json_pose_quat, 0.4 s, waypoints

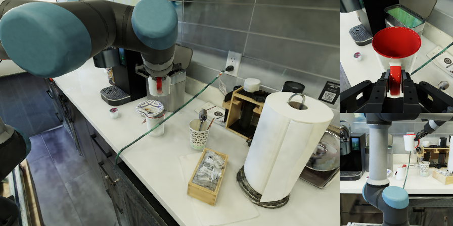R 567 -137 329, 47 60 -64, 79 -62 1, 17. Camera 225 -577 555, 55 63 -55, 75 -66 1
{"arm": {"position": [0.567, -0.137, 0.329], "rotation": [0.182, -0.815, -0.398, -0.380], "gripper": 0.017}}

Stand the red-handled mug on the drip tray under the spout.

{"arm": {"position": [0.620, 0.012, 0.243], "rotation": [0.183, -0.811, -0.426, -0.355], "gripper": 0.000}}
